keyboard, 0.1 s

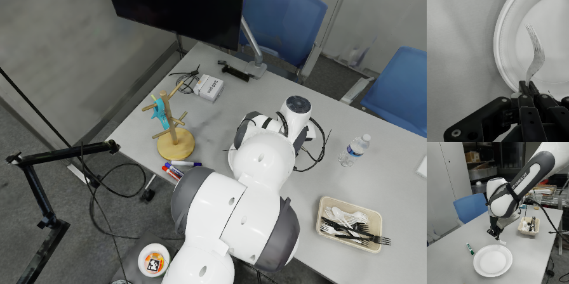R 246 957 497, 4 100 6, -73 -1 69, 5. Camera 1068, 0 87 50, 100 0 0

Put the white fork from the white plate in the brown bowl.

> d11 s10 e3 x4
